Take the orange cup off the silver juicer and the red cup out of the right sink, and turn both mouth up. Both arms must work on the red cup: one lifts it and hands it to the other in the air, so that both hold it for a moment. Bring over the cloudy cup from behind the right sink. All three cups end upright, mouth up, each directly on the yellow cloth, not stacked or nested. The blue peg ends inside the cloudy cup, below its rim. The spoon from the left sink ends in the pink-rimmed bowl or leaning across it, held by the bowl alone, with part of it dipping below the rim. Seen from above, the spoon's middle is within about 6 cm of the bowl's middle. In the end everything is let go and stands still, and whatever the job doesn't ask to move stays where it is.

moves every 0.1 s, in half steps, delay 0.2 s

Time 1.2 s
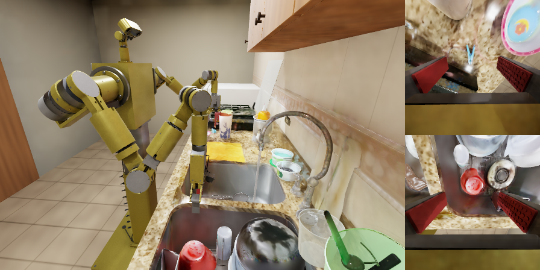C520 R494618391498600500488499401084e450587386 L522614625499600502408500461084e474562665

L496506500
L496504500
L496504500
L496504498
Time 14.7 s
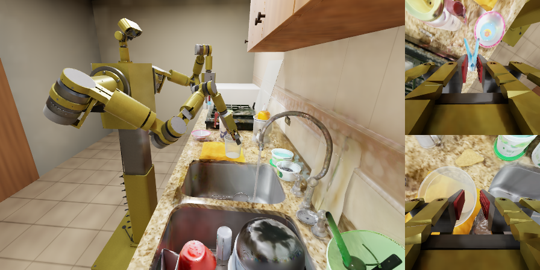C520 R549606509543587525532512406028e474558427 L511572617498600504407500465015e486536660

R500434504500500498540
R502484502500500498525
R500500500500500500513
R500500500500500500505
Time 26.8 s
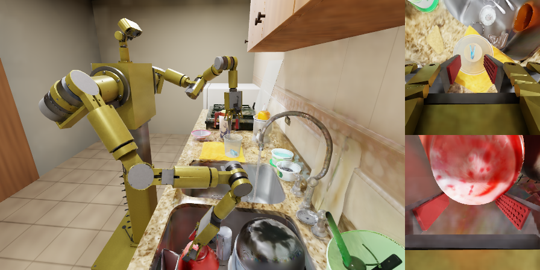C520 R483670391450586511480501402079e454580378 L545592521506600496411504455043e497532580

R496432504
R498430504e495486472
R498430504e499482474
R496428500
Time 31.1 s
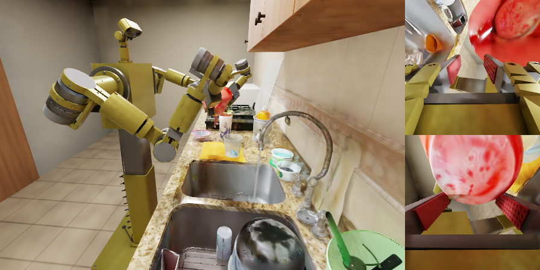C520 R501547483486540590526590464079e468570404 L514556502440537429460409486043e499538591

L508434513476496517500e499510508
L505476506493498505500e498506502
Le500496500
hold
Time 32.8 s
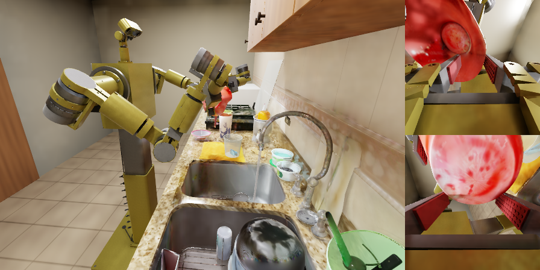C520 R501547483486540590526590464079e468570404 L511533495438505422479403510043e497543588

L500500500500500500468
L500500500500500500488
hold
hold
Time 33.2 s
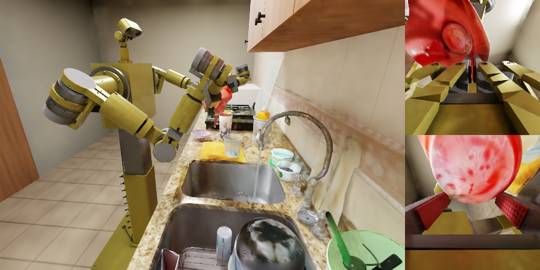C520 R501547483486540591527590465078e467570404 L512533495438506422479403510002e497543588

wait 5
R498500498500500500514
R498500498500500500506
hold
Re498500486
Re498500486
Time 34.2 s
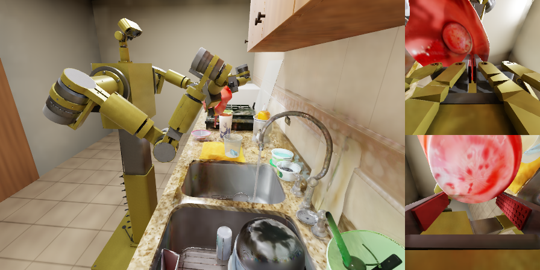C520 R501547483486540591526590465081e467570404 L512533495438506422478403510002e497543588

hold
hold
hold
R475494475e492508485
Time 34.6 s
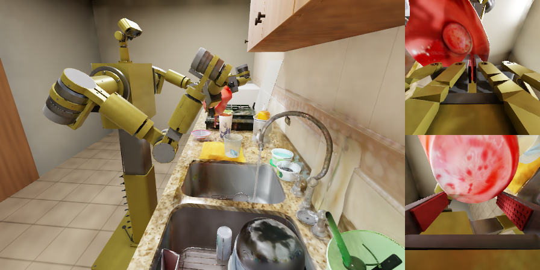C520 R501547482486540591526590465081e467571402 L512533495438506422478403510002e497543588

R428490430e478524464
R423494426e475526461
R468500465e486514480
R495502493
hold
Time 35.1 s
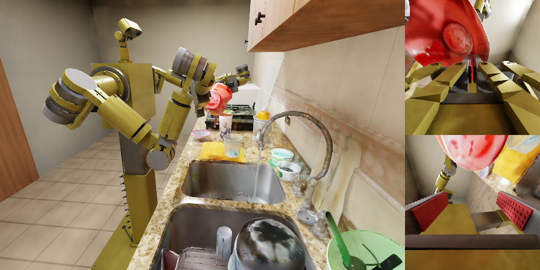C520 R489545471486540591526590465081e464574397 L512533495438506422478403510002e497543588

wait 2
L500502500e500504500
L500512502508500503498e500504502
L500526502519498508498e503500506
L500538504527498509498e503500508
L501550508534498512498e505492507
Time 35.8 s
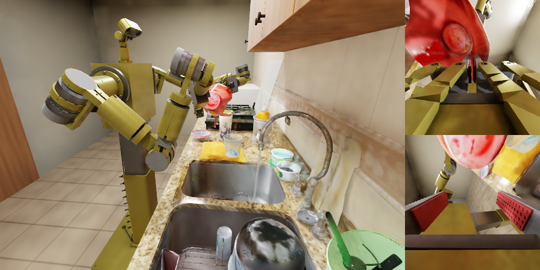C520 R489546470486540591526590465081e464575397 L512535495438508422481402506002e497543588

L503556512540496516498e505492509
L506566517546492515498e505492511
L509574523552490516498e506492515
L511582529556488518498e508486513
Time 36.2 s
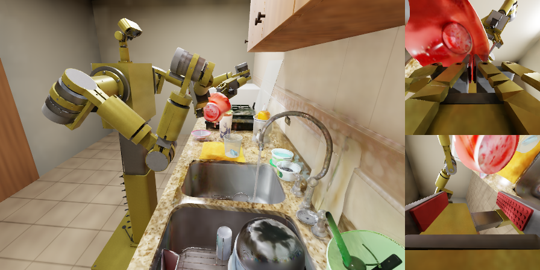C520 R489546470486540591526590465081e464575397 L512546497439523424492403477002e498542590

L514584537560484517498e506488515
L515586545562480517498e506492517
L518584550562476517498e506494517
L520584556562472515498e506492515
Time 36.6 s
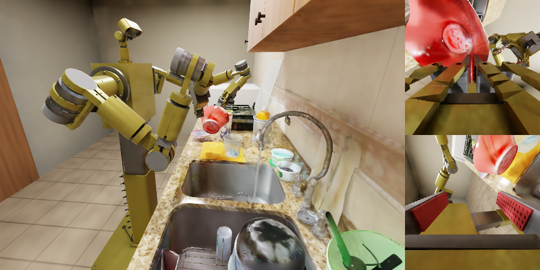C520 R489546470486540591526590465081e464575397 L515564504442546433510422438002e500539593

L523582564562470513498e506492517
L526576568560468511498e506486513
L526570571557466510498e505488511
L526562573555466508498e503488512
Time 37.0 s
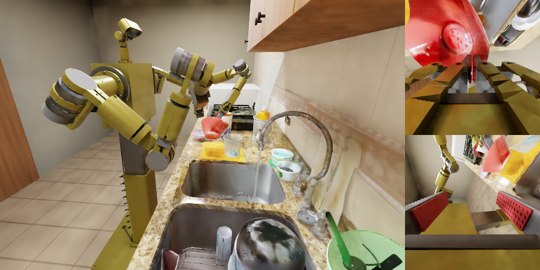C520 R489546470486540591526590465081e464575397 L519580515447566447530456415002e501537596

L527556575553468504498e503486510
L525550574549468503498e503490512
L524542568542468501498e503494512
L521532560536474498498e503496510
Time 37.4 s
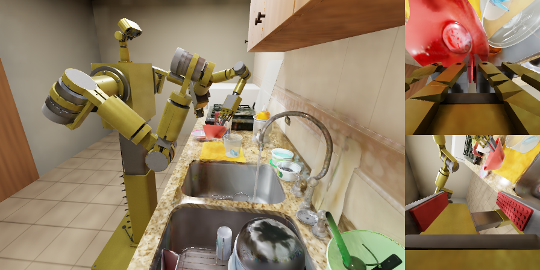C520 R489546470486540591526590465081e464575397 L525595532455583468558500418002e502534599

L518526552530478499498e503496508
L513520543524482499498e501496506
L510514531518486498498e501498508
L506508517510492499498e501500506
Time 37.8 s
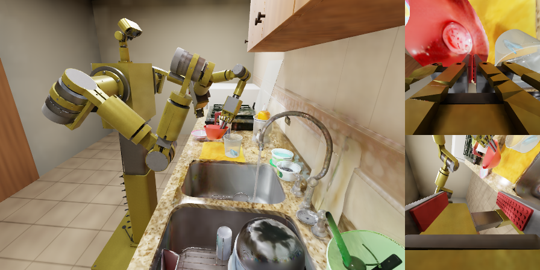C520 R489546470486540591526590465081e464575397 L529601543460590481571518432002e502533600

L503504506e500500502
hold
hold
hold
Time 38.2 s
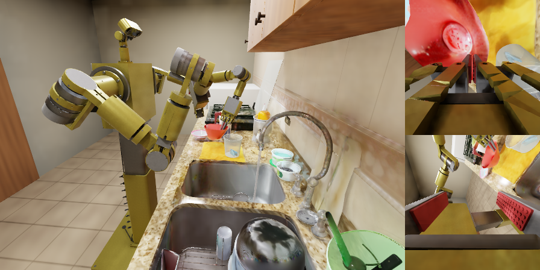C520 R489546470486540591526590465081e464575397 L531604549461591487576523440002e502533601

hold
L498512500500500500507
L498524500
L500528500
L500528500
L498528500e496534500
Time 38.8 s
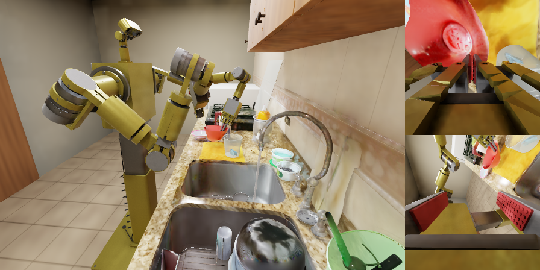C520 R489546470486540591526590465081e464575397 L531606548461591487576523440002e502534601

L498528502e496536500
L498526498500500498500
L498520498
L500516498
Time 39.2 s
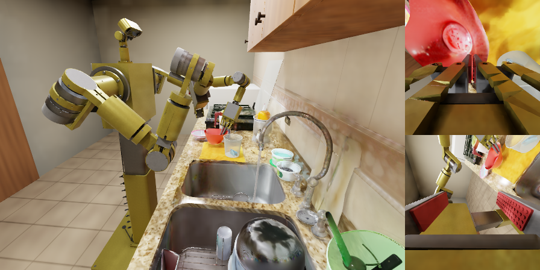C520 R489546470486540591526590465081e464575397 L531612549462592487576523440002e502539601

L500512502
L500510500
L500510500
L500508500
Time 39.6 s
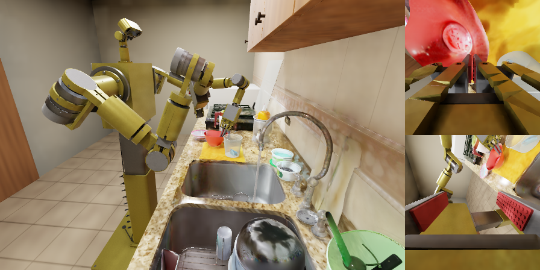C520 R489546470486540591526590465081e464575397 L531615548463592487577523440002e501542601

R500500500500500500495 L500504500500500500526
R498500500500500500495 L500502500500500500526
R500500500500500500494 L500500500500500500520
R500500500500500500494
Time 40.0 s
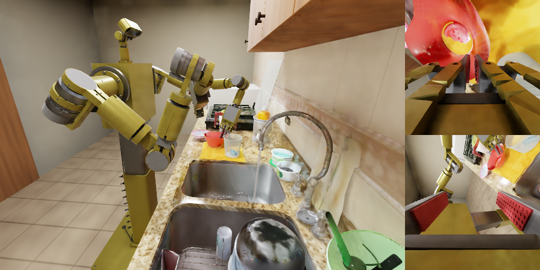C520 R489546470486540591526590465079e464575397 L531616548463592487577522440015e501542601

R500500500500500500494
R500500500500500500494
R500500500500500500494
R500500500500500500494
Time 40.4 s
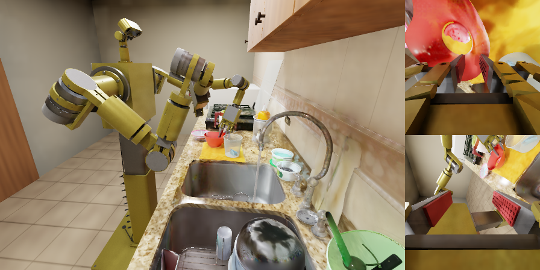C520 R489546470486540591526590465069e463575397 L531616548463592487577522440027e501542601

R500500500500500500494
R500500500500500500494
R500500500500500500494
R500500500500500500494
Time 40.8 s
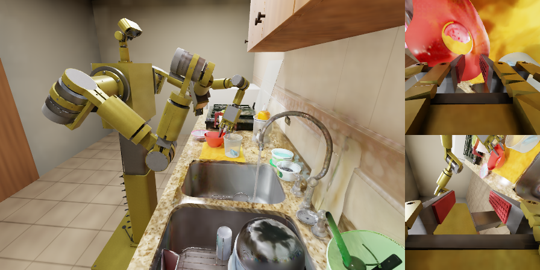C520 R489546470486540591526590465060e463575397 L531616548463592487577522440027e501542601

R500500500500500500494
R500500500500500500494
R500500500500500500494
R500500500500500500494
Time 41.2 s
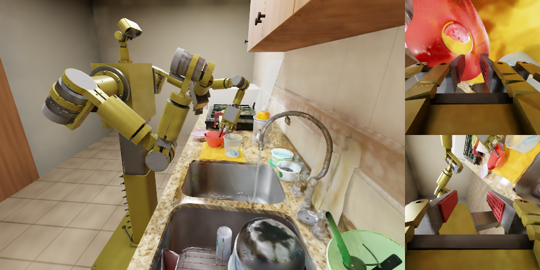C520 R489546470486540591526590465051e463575397 L531616548463592487577522440027e501542601

R500500500500500500494
R500500500500500500494
R500500500500500500494
R500500500500500500494
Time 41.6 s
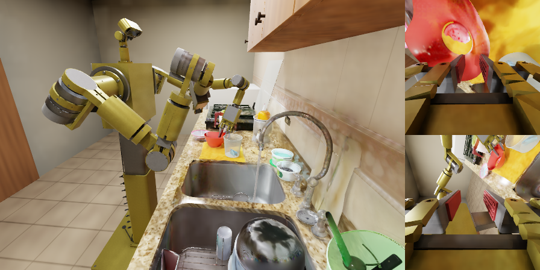C520 R489546470486540591526590465041e463575397 L531616548463592487577522440027e501542601

R500500500500500500494
R500500500500500500494
R500500500500500500494
R500500500500500500494
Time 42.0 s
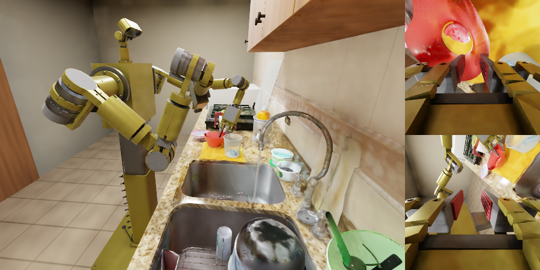C520 R489546470486540591526590465032e463575397 L531616548463592487577522440027e501542601

R500500500500500500494
R500500500500500500494
R500500500500500500494
hold
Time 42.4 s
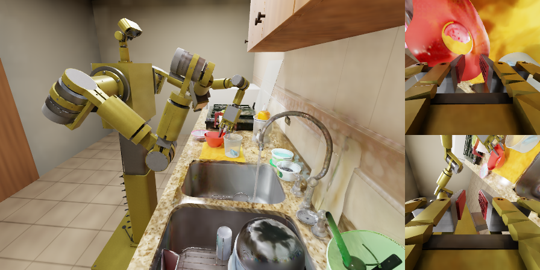C520 R489546470486540591526590465022e463575397 L531616548463592487577522440027e501542601

hold
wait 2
L500488500
L500476500
L500472500e499496492
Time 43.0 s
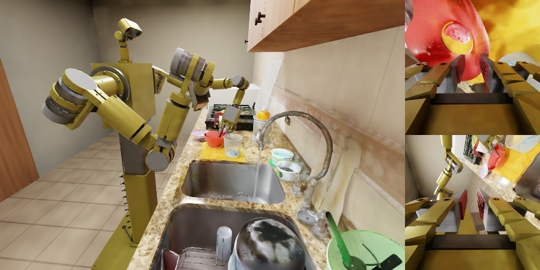C520 R489546470486540591526590465018e463575397 L531616549463592487577523440027e501542601

L500472500e499498490
L502476498
L500484498
L500484500500500500515
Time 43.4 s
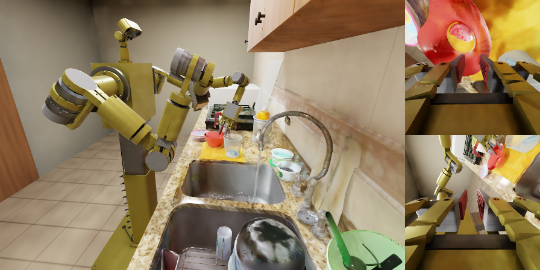C520 R489546470486540591526590465018e463575397 L531611549463592487577523440027e501541601

L500482500500500500515
L502480500500500500511
L500482500
L500484498
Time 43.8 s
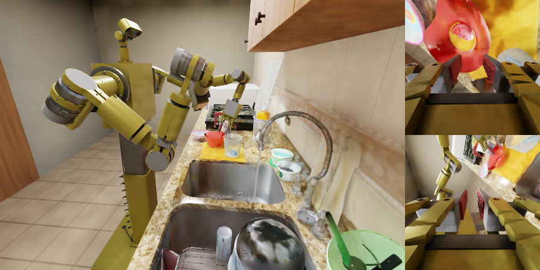C520 R489546470486540591526590465018e463575397 L531608549463592488577523440040e502539600

L500486498
L500488500
L500488500
L500490500e497502490
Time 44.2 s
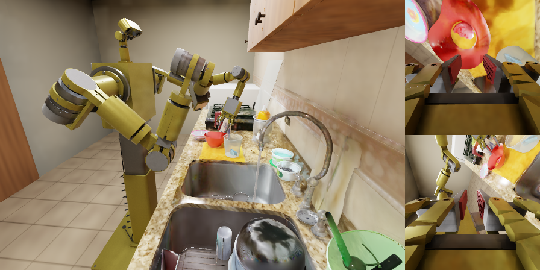C520 R489546470486540591526590465018e463575397 L531604549463592488576523440041e502537600

L502490500e497504490
L500490496
L500492498
L500494500
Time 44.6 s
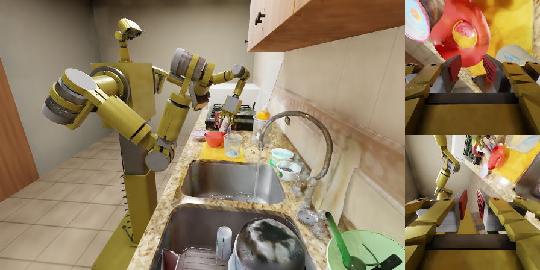C520 R489546470486540591526590465018e463575397 L531602549463592487577523440041e502537599

L500494500
L500494500
L500494500
L500496500
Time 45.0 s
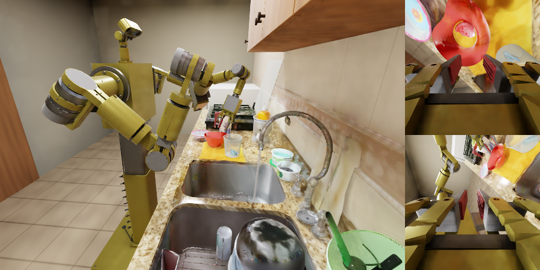C520 R489546470486540591526590465018e463575397 L531601549463592488576523440041e502537598

L500496500
L500494500
L502494500
L500494500
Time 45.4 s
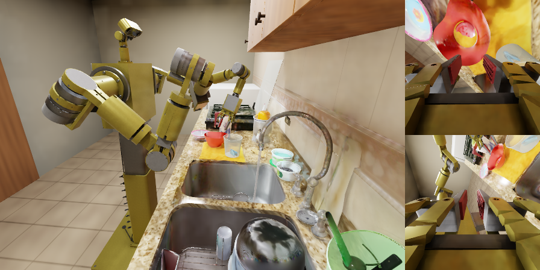C520 R489546470486540591526590465018e463575397 L531600549463592488576523440041e502536598

L500494498
L500496498
L500496500
L500496500
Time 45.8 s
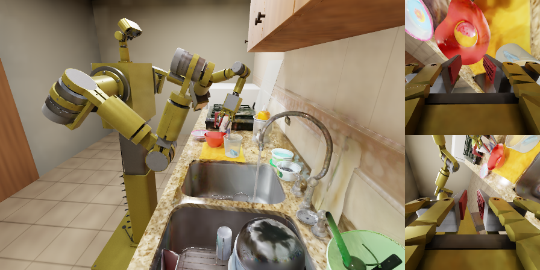C520 R489546470486540591526590465018e463575397 L531599549463592488576523440041e502535598

Le497506492
Le497508492
hold
hold
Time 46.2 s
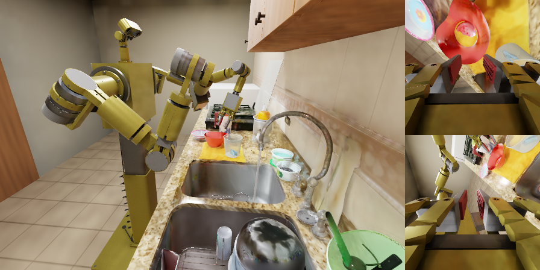C520 R489546470486540591526590465018e463575397 L531598549463592488577523440041e502535598

hold
hold
hold
hold
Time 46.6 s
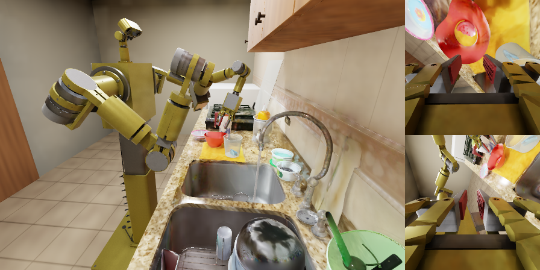C520 R489546470486540591526590465018e463575397 L531598549463592487577523440041e501535597

hold
R504504502498502502500e500500500
R517518510495504509500e500500502
R535538522492508517500e500502504
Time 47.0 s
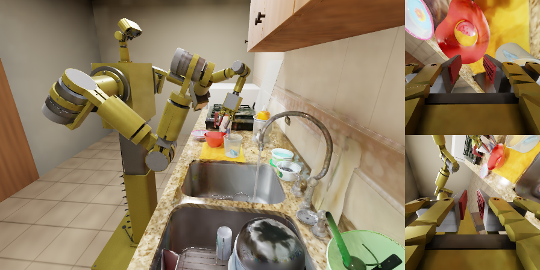C520 R489546471486540591526590464018e463575397 L531598549463592487577523440041e501536597

R550562531487512524500e499506506
R560588535481516528500e499506508
R569618538473520531500e499508510
R567648537467522530500e500508514
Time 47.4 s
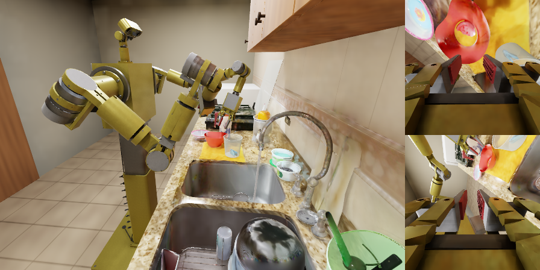C520 R498556475488546588510589455018e464575397 L531598549463592487577523440041e501536597

R561676527461524529500e498510516
R556702512453524526500e500510518
R546722495446522520500e501508522
R535724470441518513500e499510522
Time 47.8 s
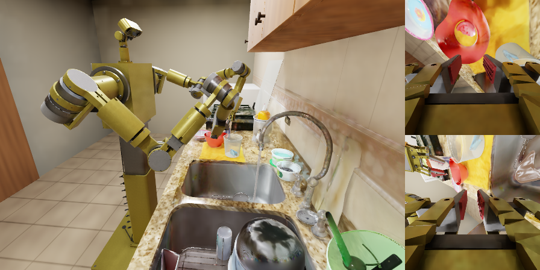C520 R513591482490566575481572434018e463577400 L531598549463592487577523440041e501536597

R528722442436516505500e499510524
R521710421435512497500e497512525
R521684403437504491500e497512523
R522658393438498487500e497510527
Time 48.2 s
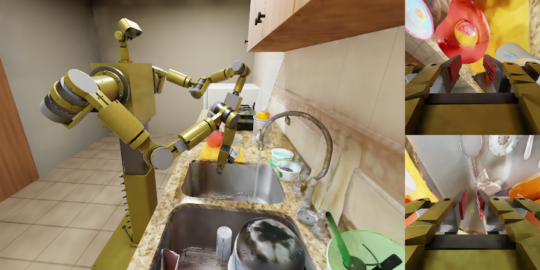C520 R522639473494592539465535413018e463579405 L531598549463592487577523440041e501536597

R526624392442494482500e495510525
R529596400445488480500e495510523
R532568412454486481500e494510521
R534544426462486482500e494508517
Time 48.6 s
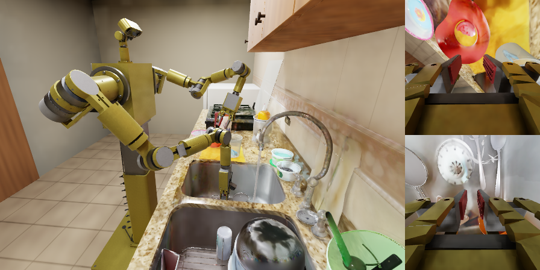C520 R528671450505600494469496405018e462581410 L531598549463592487577523440041e501536597

R530526448470486485500e495506513
R524516463479488488500e497506508
R512508483489492493500e496504502
R503504494e498502502
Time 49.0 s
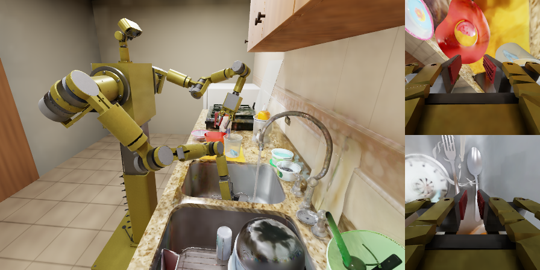C520 R535680435520593469477474406018e461583413 L531598549463592487577523440041e501536597

hold
hold
hold
hold
